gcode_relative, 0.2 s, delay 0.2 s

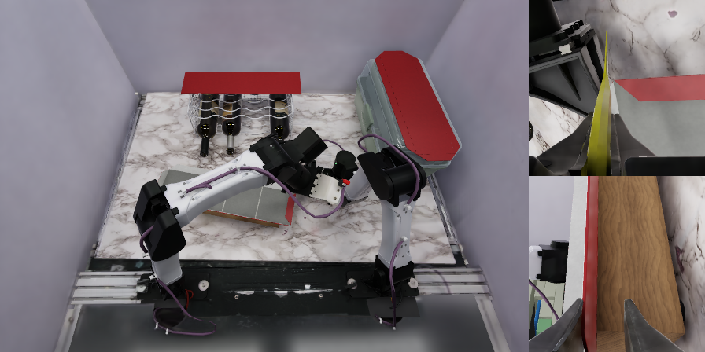R 299 -40 66, 10 99 -5, 20 -7 -98, 23. L 234 -70 177, 7 -52 -85, -88 37 -30, 7. Camera -110 43 852, 49 -1 -87, -1 -100 0

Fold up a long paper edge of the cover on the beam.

T1 G91 G1 X0.0 Y-0.8 Z-1.3 A0.0 B0.0 C0.0 S0.0
T2 G91 G1 X0.0 Y-0.1 Z-9.7 A0.0 B0.0 C0.0 S0.0
